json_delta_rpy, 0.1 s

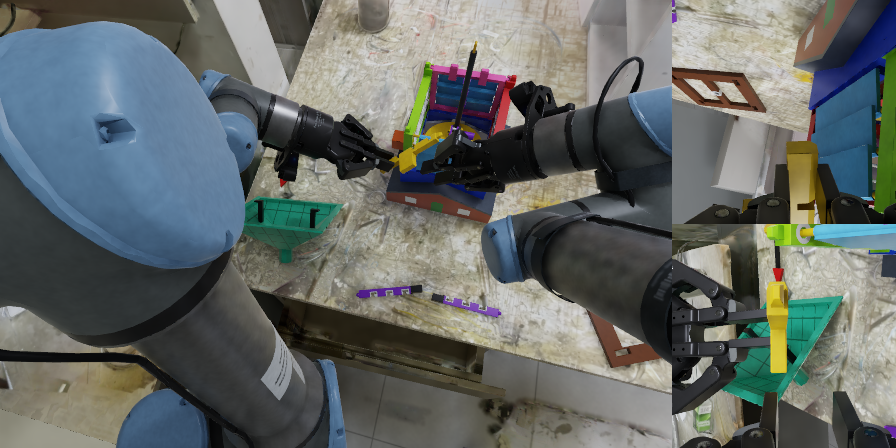R 451 13 265, 4 77 -64, -4 -64 -77, 30. L 483 100 227, 8 -84 -53, 96 22 -20, 15. Camera 91 7 885, 36 21 -91, 23 -96 -13

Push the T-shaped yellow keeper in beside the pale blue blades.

{"right": {"grip": 0.33}, "left": {"position": {"x": -1.3, "y": -0.8, "z": -0.8}, "rotation": {"roll": -0.2, "pitch": -0.1, "yaw": -0.5}, "grip": 0.00}}
